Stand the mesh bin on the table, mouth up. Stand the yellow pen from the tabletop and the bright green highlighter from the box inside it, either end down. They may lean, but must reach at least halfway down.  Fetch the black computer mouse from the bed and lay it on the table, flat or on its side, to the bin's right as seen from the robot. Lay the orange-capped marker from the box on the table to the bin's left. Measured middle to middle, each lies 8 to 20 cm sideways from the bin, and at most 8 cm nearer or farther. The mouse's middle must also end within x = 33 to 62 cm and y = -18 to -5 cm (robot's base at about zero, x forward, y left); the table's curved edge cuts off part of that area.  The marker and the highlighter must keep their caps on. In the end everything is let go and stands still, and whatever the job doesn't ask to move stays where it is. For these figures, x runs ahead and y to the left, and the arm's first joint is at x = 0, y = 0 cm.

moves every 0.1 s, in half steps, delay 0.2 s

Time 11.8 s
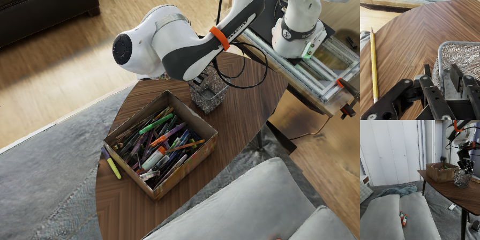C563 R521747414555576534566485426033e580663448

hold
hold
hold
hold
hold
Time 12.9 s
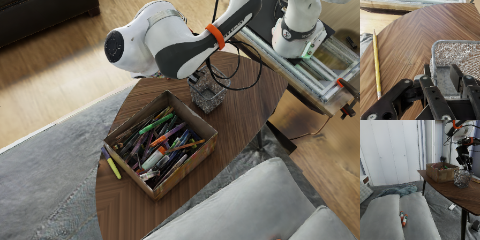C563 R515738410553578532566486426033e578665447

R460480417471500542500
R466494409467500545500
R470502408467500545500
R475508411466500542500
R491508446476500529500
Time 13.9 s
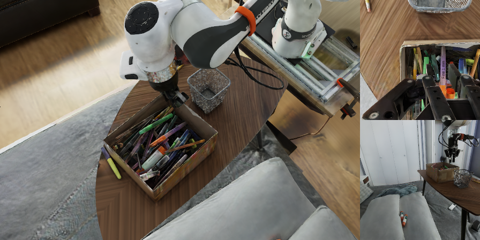C563 R498734380512599503570494429028e585659451

R491508466484496528500
R497508477488498523500
R501506483489496519500
R502506486490496518500
R502504490491496516500
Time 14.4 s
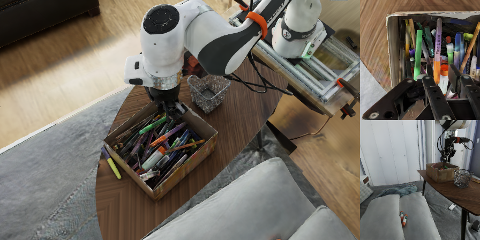C563 R495735371498600494571497429028e588657453

R505504493492496514500
R506504496494496513500
R506504496494496513500
R506504496494496513500
R508504497495496511500
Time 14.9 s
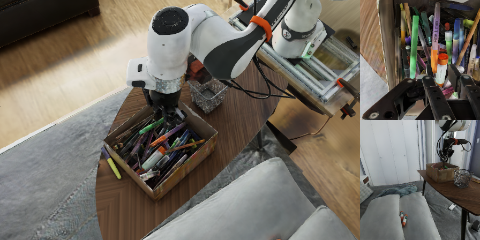C563 R493735367491599488571498429028e589656453

R509504504496496509500
R511502509499496508500
R512502512499496506500
R514502513499496506500
R514502513500494504500
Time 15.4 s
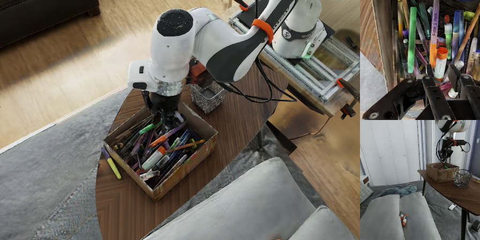C563 R492735365489598487570498429028e589656454

R514502513500494504500
R516504513
R514506513
R510510513
R503510508
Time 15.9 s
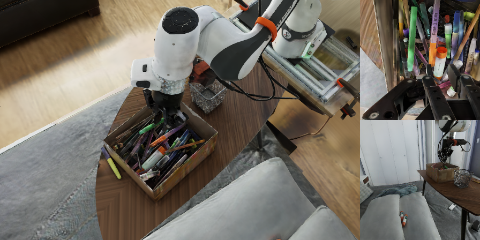C563 R493734366487598486572500431028e590655455

R498506504
R496502500
R494500498
R494498498
R494498498
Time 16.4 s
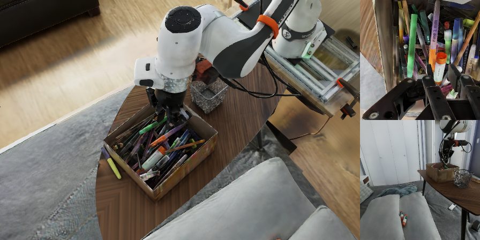C563 R494735367487598486572499431028e591654457

R494498498
R494498498
R494498498
R494498498
R494498498
R494500498
R496500498
R496502498
R496504500
R496504500
R498504499
hold
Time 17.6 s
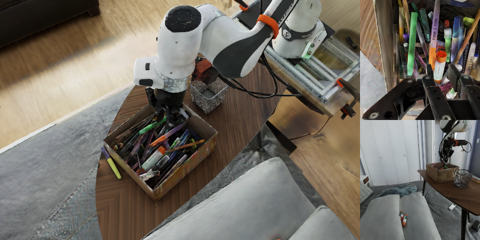C563 R494735367487598486572500431028e591654456

hold
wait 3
R497528497501506498500
R494556493501510498500
R491570490501512498500
R489578484498512499500
